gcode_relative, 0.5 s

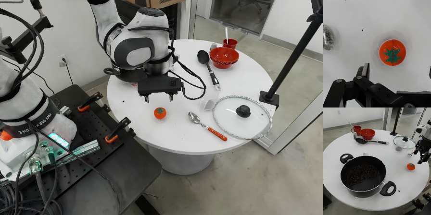R 368 -118 109, 1 0 -100, -72 70 0, 88. Camera 58 -464 602, 45 48 -75, 70 -71 -4

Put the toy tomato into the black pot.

G91 G1 X2.9 Y0.9 Z-42.2 A-0.1 B-0.1 C0.1 S87.6
